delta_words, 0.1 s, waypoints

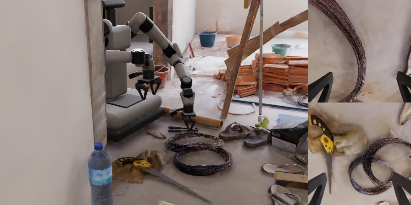R -26 534 1570, 0 100 1, 55 -1 83, 89. L 195 785 1757, 2 100 -1, -10 1 99, 89. Camera 866, 0 34 94, 100 0 0

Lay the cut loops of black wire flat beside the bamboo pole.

R right 1 up 2 away 2 L right 15 down 3 near 4 tipaway 1 ccw 1 tipright 4
